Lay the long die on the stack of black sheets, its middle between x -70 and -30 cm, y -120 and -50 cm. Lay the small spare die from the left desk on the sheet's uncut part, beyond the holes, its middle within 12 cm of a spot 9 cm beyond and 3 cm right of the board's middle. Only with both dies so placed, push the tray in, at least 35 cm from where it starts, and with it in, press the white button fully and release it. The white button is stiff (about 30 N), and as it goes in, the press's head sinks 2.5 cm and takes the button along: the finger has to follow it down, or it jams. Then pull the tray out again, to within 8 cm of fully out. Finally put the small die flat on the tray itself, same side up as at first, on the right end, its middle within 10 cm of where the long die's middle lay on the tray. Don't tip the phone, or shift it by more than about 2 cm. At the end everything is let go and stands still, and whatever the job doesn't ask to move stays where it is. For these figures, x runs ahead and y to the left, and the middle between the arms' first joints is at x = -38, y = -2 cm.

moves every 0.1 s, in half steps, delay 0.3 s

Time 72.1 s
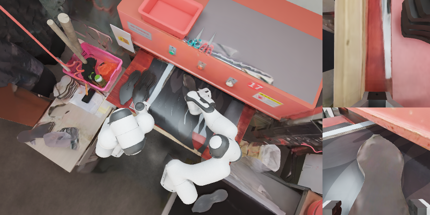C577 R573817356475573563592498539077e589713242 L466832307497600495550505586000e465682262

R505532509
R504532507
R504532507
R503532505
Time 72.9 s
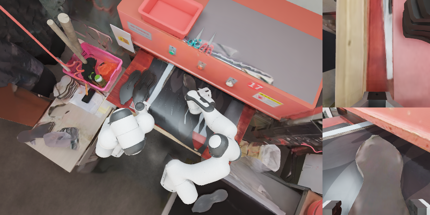C577 R573817358475573563593499538077e589713242 L466832307497600496550505586000e466682262

R503532501
R503532501
R503532501
R502514496
R503496494
R511492475
R520490459
R528490440
R531490429
R526490430
R518498439
R510500453501494497500
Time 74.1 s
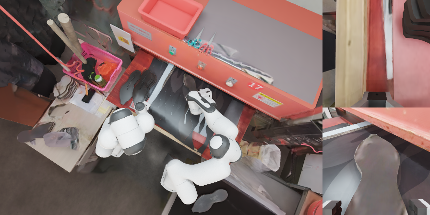C577 R575816355475573564593500536077e590713241 L466832307497600496550505586000e466682262

R504500463502494496500
R501498474504494495500
R500500479504494495500
R502502483504494495500
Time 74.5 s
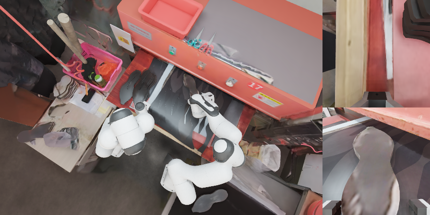C577 R579819348475574562594503535077e594712235 L466832307497600496550505586000e466682262

R502506483504494495500
R503510485506496494500
R504506486506496494500
R505502488506496494500
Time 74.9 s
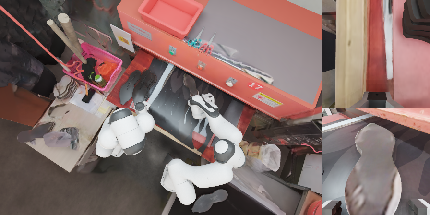C577 R579820346474574562593503535077e594713235 L466832307497600496550505586000e466682262

R506498490506496494500
R505494493506496494500
R505494493506498494500
R505494493506498494500
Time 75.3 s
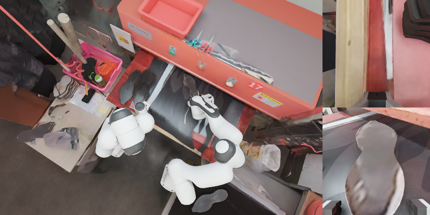C577 R579821346473574562593503536077e595714234 L466832307497600496550505586000e466682262

R502494492504498495500
R500496493
R498498497
hold
